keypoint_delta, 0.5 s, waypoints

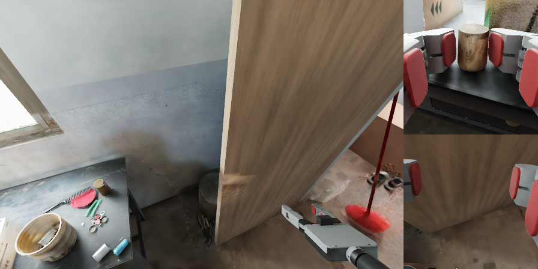R 409 734 308, 0 67 74, 100 -1 1, 106. L -605 814 81, -62 22 75, 77 0 64, 41. Base. Camera 838, 0 70 72, 100 0 0

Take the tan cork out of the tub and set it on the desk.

R500500500500500500500500500 L501500501504501503496501497 B500500500
